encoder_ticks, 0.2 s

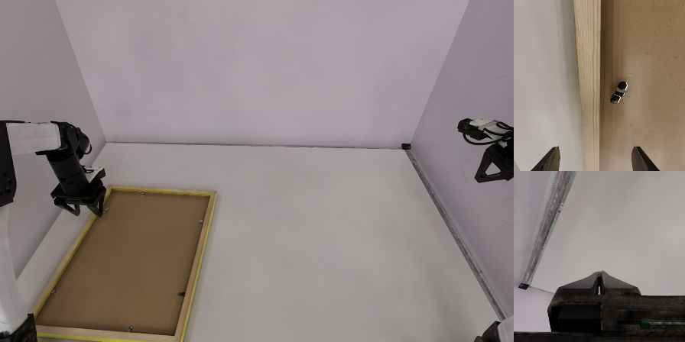R joints -20 95 100 -83 -15 -48, 327 -470 257, 28 17 -95, -50 87 1, 0. L joints 7 121 90 -60 0 11, 391 453 51, -2 0 -100, -6 -100 0, 59. Camera -168 3 688, 76 0 -65, 1 -100 1
1815,3127,3186,1104,1874,1500,0,2133,3429,3075,1369,2047,2172,59

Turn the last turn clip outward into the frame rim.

1815,3127,3186,1104,1874,1500,0,2121,3463,3147,1337,2045,2154,60
